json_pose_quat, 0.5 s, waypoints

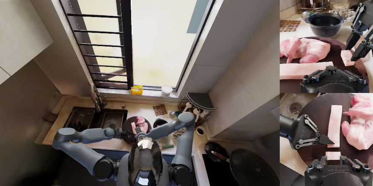R 307 56 306, 30 16 -94, 46 -89 0, 32. L 348 78 271, 23 -79 -57, -96 -28 0, 0. Camera -56 25 1433, 64 4 -76, 8 -100 2
{"right": {"position": [0.307, 0.056, 0.306], "rotation": [0.041, -0.957, -0.232, -0.168], "gripper": 0.032}, "left": {"position": [0.348, 0.078, 0.271], "rotation": [0.277, 0.710, -0.531, 0.371], "gripper": 0.000}}

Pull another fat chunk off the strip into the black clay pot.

{"right": {"position": [0.313, 0.039, 0.323], "rotation": [0.032, -0.962, -0.212, -0.168], "gripper": 0.030}, "left": {"position": [0.350, 0.079, 0.282], "rotation": [0.279, 0.708, -0.534, 0.369]}}
